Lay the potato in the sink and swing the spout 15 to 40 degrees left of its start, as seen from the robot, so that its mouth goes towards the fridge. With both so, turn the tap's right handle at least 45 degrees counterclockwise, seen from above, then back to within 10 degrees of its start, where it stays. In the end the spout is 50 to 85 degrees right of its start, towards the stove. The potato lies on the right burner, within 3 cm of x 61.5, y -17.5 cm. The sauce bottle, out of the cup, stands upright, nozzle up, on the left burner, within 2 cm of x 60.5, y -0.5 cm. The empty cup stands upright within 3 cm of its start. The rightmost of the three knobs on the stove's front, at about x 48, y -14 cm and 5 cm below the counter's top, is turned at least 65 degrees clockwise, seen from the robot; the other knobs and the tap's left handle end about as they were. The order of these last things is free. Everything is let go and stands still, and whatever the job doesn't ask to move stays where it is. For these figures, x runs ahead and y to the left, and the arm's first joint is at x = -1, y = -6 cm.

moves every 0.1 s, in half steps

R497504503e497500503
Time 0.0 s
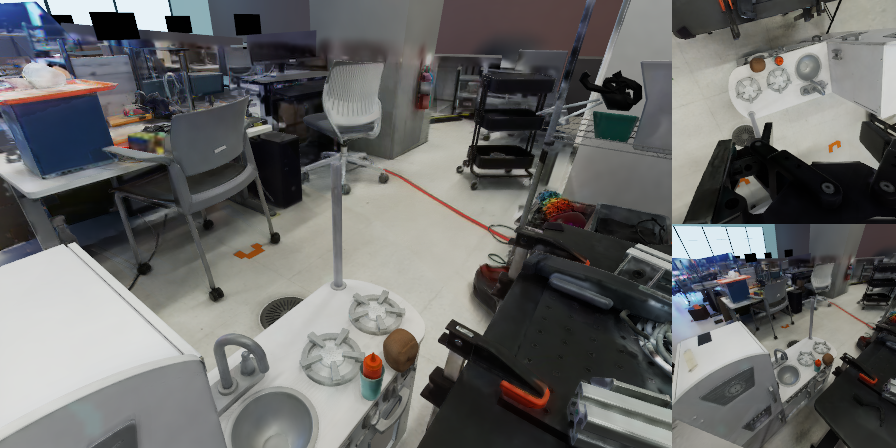C530 R545478379474596488424471442087e626401287

R493516513502494499500e487500511
R483536527505486497500e471500526
R473560545510476494500e450500544
R460586562513468491500e429502563
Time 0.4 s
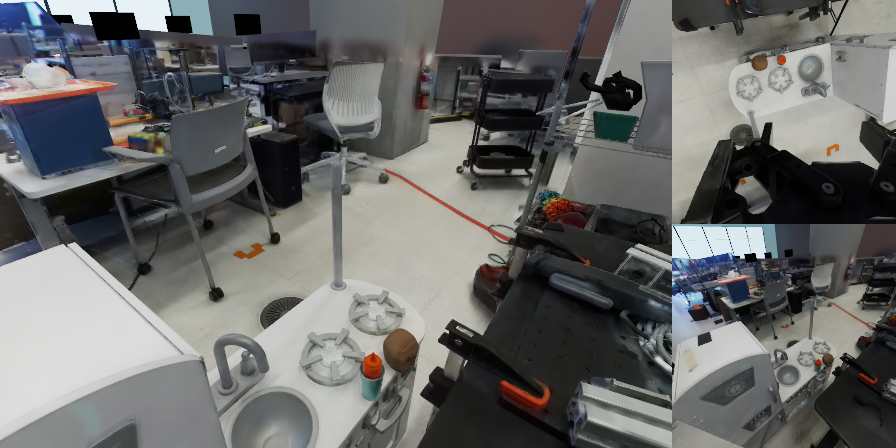C530 R543483382475596488428473436087e623401290

R453612577515458489500e410508581
R448638588515450487500e394518600
R446660598516442485500e380530613
R447684600516434485500e373546626
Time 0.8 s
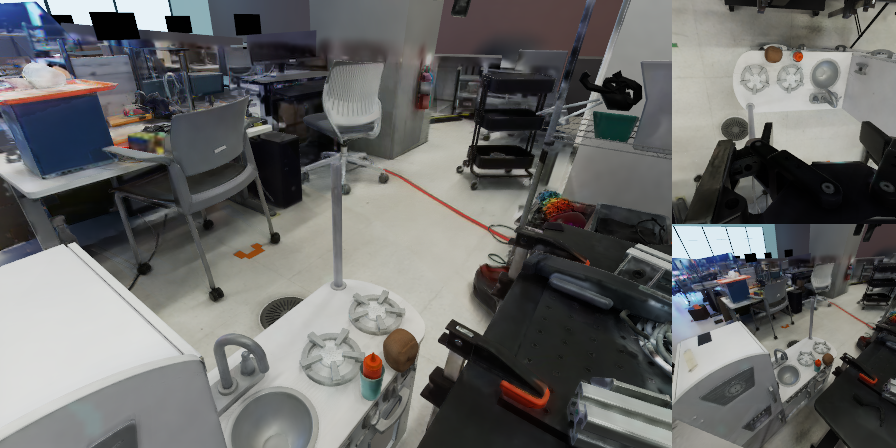C530 R536503390483598490444482419087e610403301

R448706597514428485500e369564633
R448726588512422486500e368584637
R451744575509418488500e372602638
R456758562507414489500e379622635
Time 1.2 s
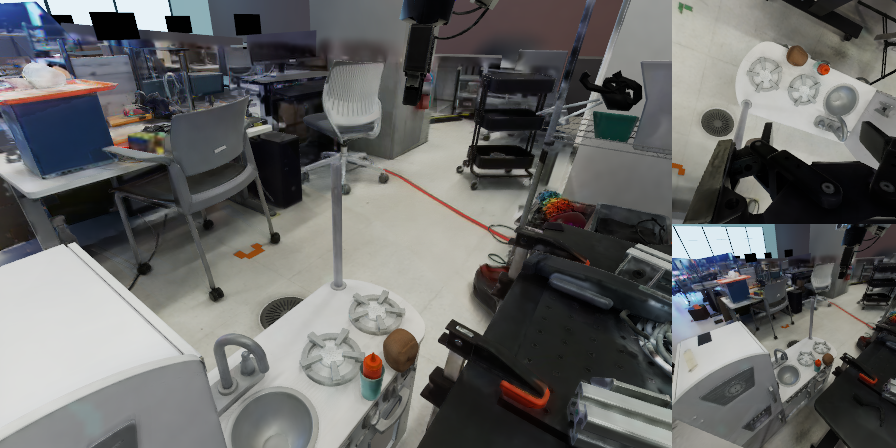C530 R530537399493599490478489403087e593413319

R464770545504414493500e389638630
R475774527501414496500e401652620
R482774508498416500500e414662611
R490768491498418501500e429668598
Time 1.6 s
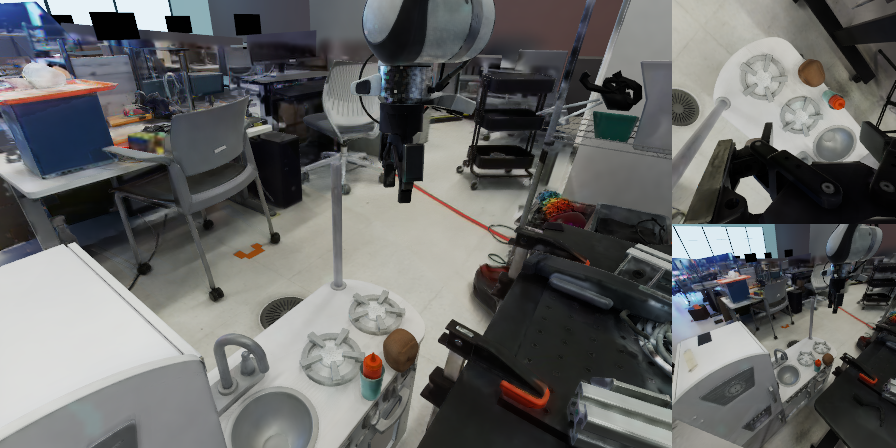C530 R528578399501599488519488403087e578433335

R497756477497422503500e444668585
R502740466494426507500e458666572
R506718456494434509500e469658558
R509694455493440511500e481646547
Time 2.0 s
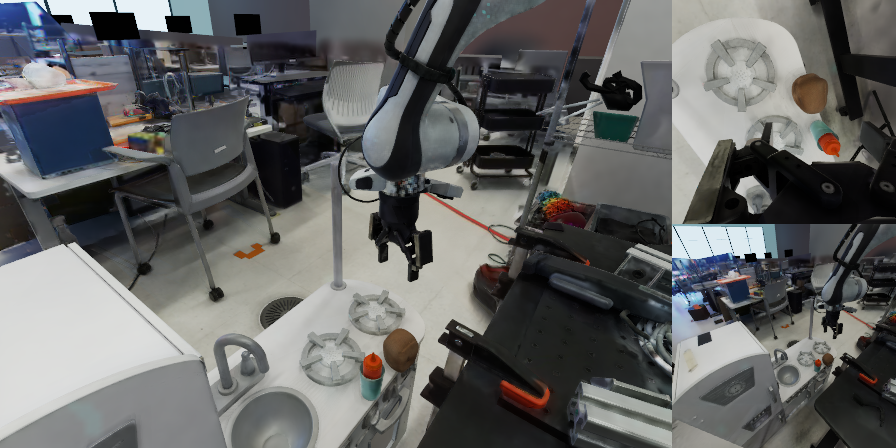C530 R531614389505599485553485416087e570455344

R508666457495448511500e489630536
R507636463496456509500e495610528
R503604472498466510500e501586521
R497568487498478508500e505560515
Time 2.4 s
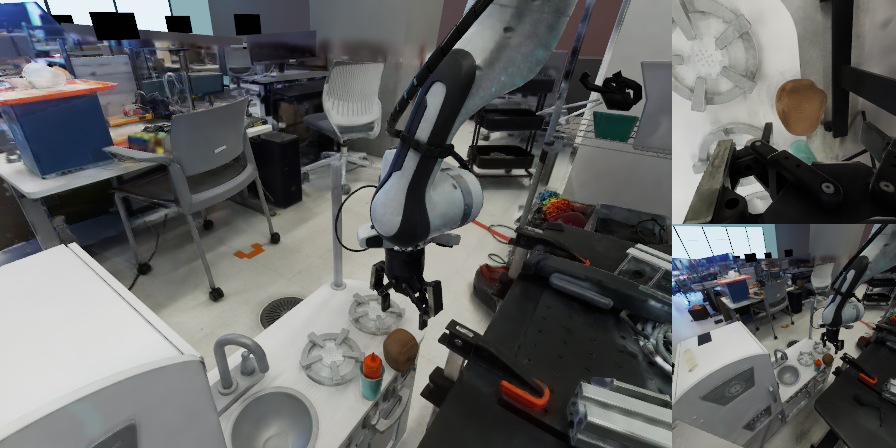C530 R535635380506598483569484430087e568470348

R491534502501486506500e506534510
R489512512501492506500
R488500516501494506500
R488498514501496504500
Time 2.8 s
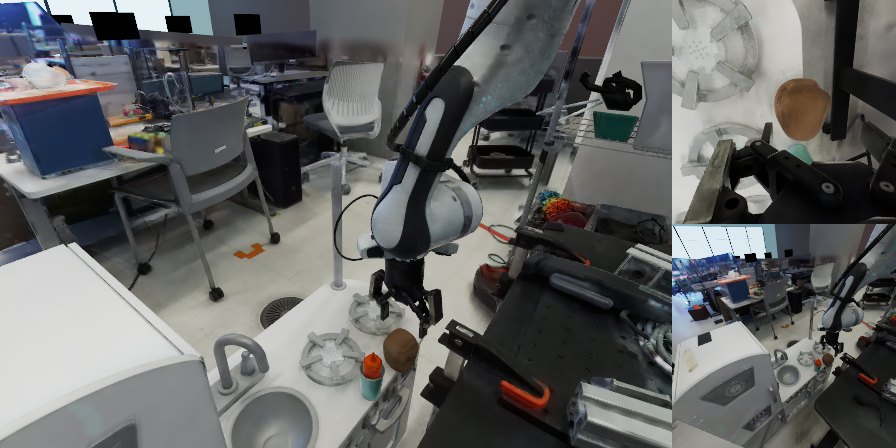C530 R534638380505598483572485432087e568474348

R493500513
R493500511
R494500507
R497502505
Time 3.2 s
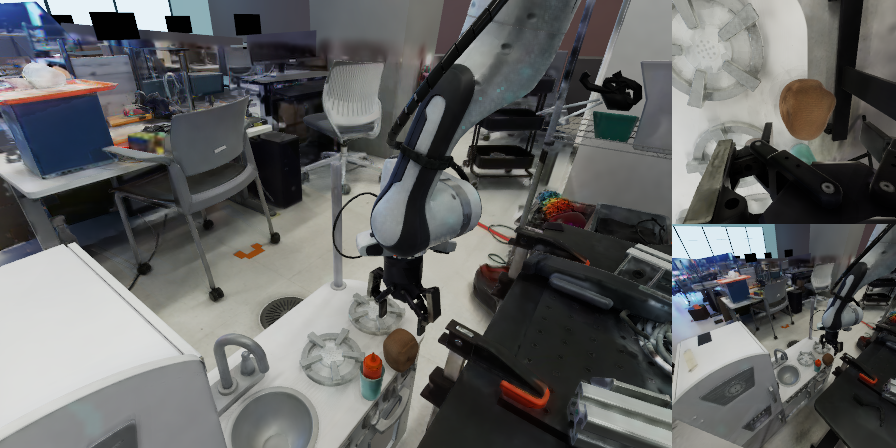C530 R533637381504599483573486433087e569474349

hold
hold
hold
hold
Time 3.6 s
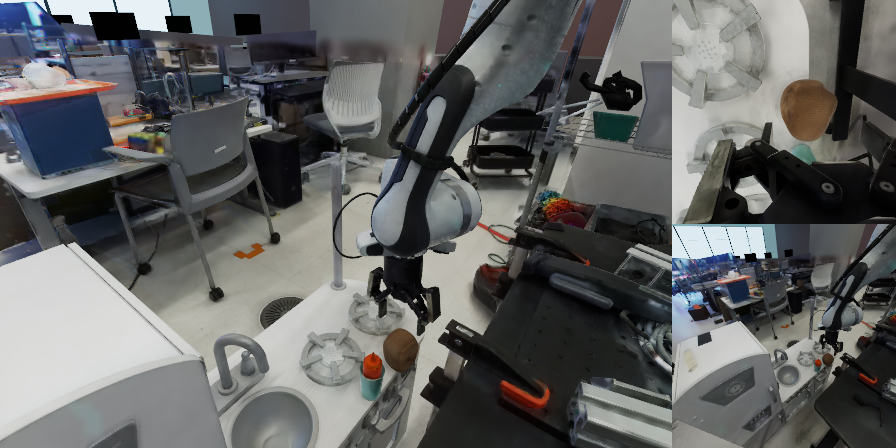C530 R533638381504599483573486433087e569474349

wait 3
R500506498500502500500
R500514498500506500500
R501536496500512498500
R501556494501520496500
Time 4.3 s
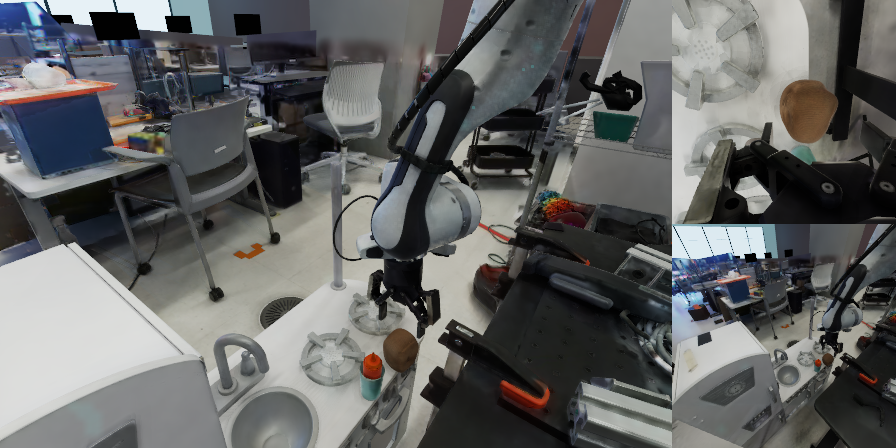C530 R534640381504598483572485432087e569476349

R499572494501526496500
R498580493503530497500
R495568497503526497500
R494554499503522497500
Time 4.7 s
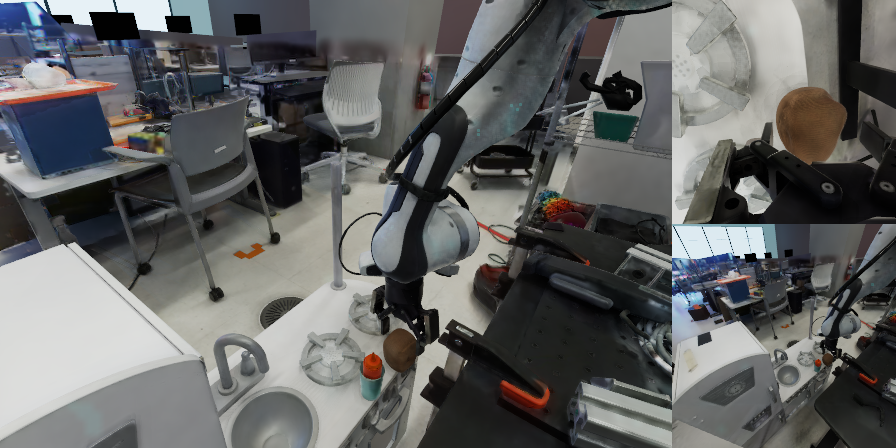C530 R535650379504598482565484425087e569485349

R491532502503516497500
R492514506503512497500
R494504507502508499500
R496500507502508499500
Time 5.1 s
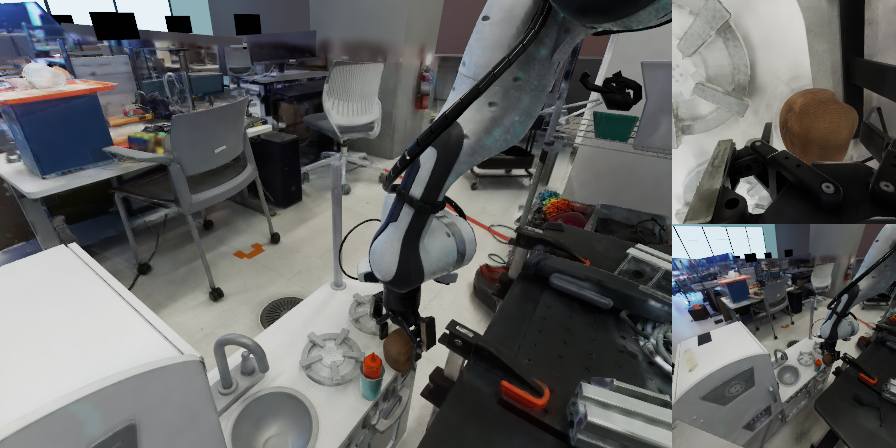C530 R534653379503598482562484423087e568488348

R499500504503508497460
R501500502503506497460
R501500502503504497460
R500500500502502499460
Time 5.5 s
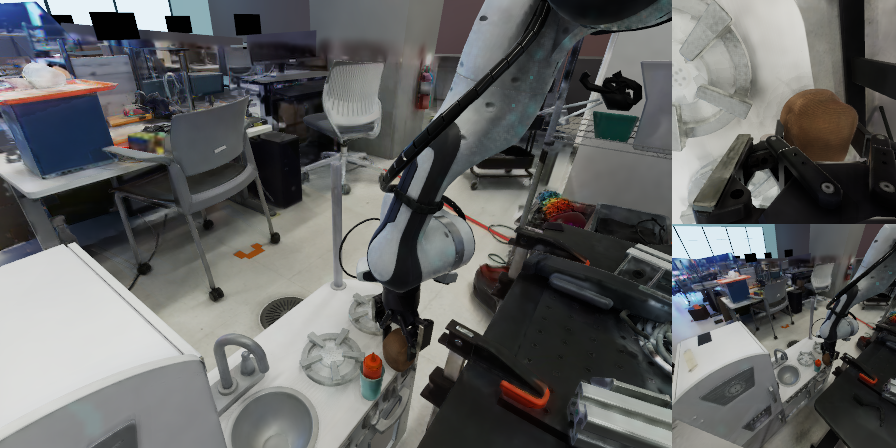C530 R534653380504598483560484422064e568488348

R500500500500502498460
R502500500500502500460
R502496500500500500460
R502492500500500500460
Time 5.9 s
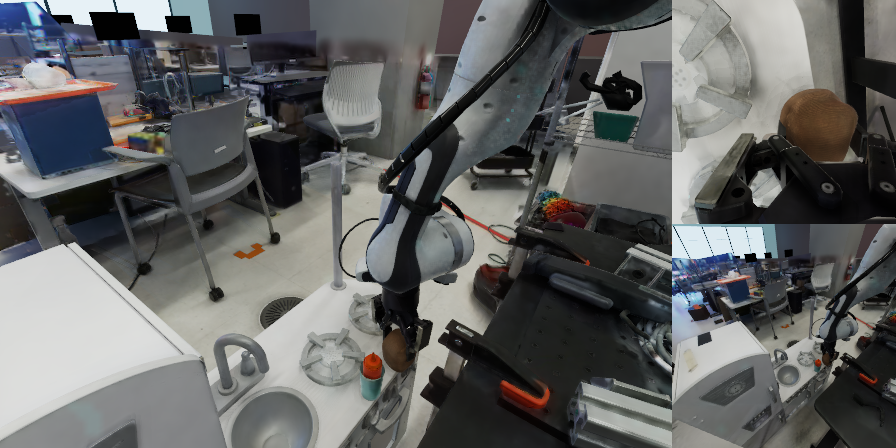C530 R533653380504599483560484421061e567488347

R500480502
R500468502
R494448509
R487428513
R470412515498506500490
